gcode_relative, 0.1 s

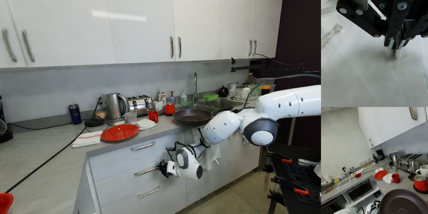R 832 48 -269, 93 -15 -35, 35 -6 94, 10. Camera 371 700 380, 51 -83 -24, -86 -50 -8

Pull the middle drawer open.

G91 G1 X-11.7 Y8.9 Z0.0 A0.0 B0.0 C0.0 S0.6
